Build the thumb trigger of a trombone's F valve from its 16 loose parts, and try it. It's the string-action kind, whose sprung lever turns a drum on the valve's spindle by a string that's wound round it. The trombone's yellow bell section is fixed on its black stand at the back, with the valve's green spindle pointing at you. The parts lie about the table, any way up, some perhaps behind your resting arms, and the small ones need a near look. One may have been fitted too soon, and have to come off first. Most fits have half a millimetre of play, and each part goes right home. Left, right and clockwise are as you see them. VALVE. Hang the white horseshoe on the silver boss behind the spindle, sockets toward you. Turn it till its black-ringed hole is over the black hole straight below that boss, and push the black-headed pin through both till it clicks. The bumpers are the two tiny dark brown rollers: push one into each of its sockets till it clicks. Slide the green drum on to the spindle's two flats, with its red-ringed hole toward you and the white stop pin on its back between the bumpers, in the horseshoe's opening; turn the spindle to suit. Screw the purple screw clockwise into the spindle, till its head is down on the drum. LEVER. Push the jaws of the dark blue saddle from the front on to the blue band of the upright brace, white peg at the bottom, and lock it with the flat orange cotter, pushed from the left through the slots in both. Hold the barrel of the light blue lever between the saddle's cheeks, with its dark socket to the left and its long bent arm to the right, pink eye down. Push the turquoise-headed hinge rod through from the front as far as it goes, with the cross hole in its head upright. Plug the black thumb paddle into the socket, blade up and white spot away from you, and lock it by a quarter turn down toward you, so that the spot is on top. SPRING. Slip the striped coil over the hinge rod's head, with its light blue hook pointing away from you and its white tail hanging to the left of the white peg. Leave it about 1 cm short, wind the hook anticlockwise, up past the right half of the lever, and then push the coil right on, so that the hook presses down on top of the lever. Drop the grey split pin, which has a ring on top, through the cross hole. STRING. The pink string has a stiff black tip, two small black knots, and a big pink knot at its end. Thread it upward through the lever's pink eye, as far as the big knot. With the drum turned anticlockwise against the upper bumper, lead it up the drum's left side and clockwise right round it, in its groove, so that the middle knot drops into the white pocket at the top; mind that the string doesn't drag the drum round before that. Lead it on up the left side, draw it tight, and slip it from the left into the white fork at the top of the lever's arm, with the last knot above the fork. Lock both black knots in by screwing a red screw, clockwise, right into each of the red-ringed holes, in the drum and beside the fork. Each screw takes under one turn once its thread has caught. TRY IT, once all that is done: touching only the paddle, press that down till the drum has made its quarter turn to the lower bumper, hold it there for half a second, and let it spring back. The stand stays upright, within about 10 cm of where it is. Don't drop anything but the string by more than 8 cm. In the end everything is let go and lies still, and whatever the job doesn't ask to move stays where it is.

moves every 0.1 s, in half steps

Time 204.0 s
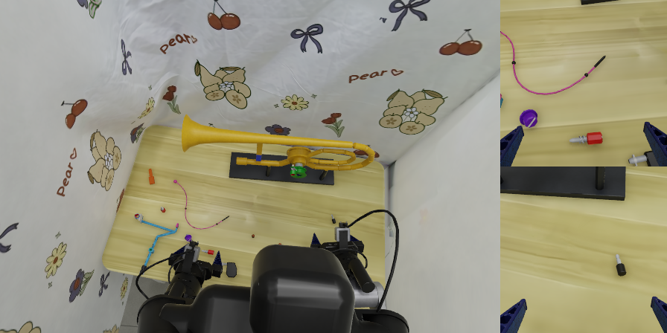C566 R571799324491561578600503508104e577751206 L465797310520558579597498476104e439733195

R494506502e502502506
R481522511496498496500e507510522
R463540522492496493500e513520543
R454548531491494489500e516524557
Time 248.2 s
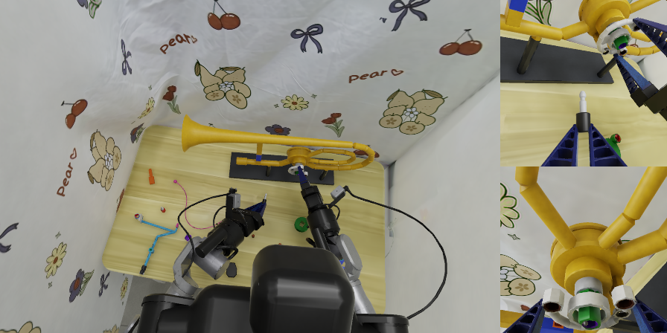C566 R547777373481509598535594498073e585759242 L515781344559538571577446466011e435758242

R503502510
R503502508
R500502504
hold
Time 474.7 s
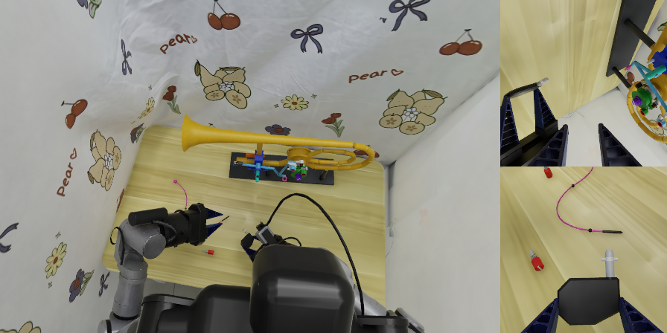C566 R501798317432557545566522572051e597754243 L481771328562570537505450586028e422753246

R522476535499532522490
R524476537499532522490
R524474535499532522490
R524476533499528520490 L528508502500500500508
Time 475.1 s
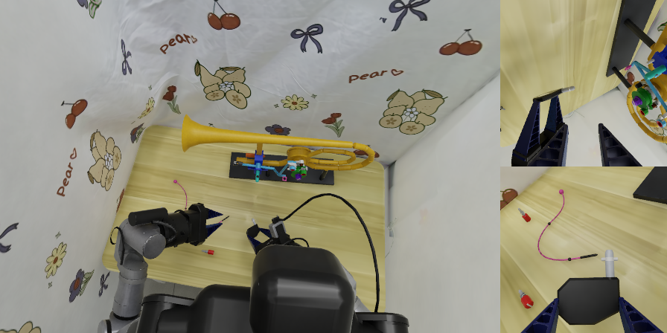C566 R506793324435547560576534555051e594755233 L481772328561570537505450586029e423753246

R522480529499526518490 L557518506500500500508
R518484525501520512490 L560514504
R515484523501520514490 L560514504500500498508
R518482527501522516490 L563516506500500498508
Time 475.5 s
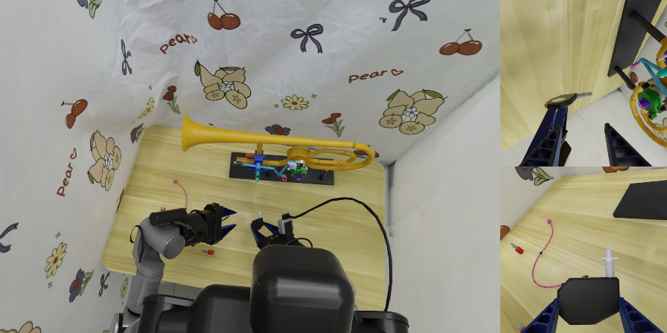C566 R509790329441540570580543542051e588756227 L493776329561570537505450586040e429756249

R519488521499520512490 L558512504
R513492513498512506490 L532508504
R509490511500510506490 L526506502500500500508
R509490513501510508490 L528508504500500500508e503500508
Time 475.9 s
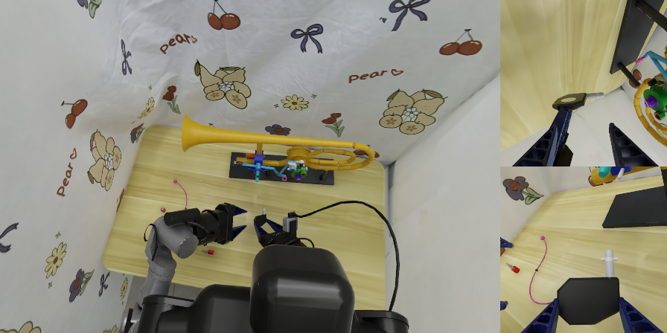C566 R511788332446537575580548534051e584757223 L501778330561570537505450586047e433758250

R509492511501510508490e496500496 L530506504e499500508
R509494511500510506490 L522506503
R504498506500506504490 L518504503
R504498508 L516504503
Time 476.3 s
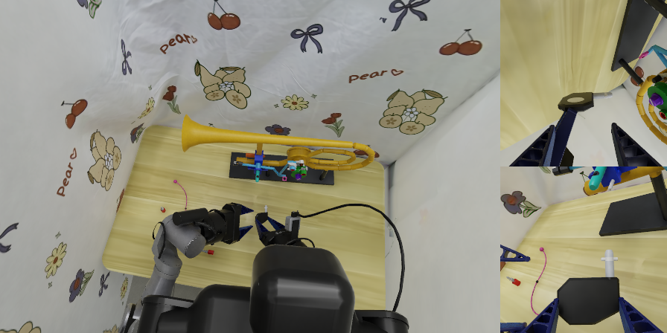C566 R512787333448535578580552530051e582757222 L505779330562570536505450586049e434758252

R506498508500504502490 L512502501
R506496508500506502490 L512502501e492496504
R506496506500506502490 L512502503e490496505
R504496506e510500505 L510504501
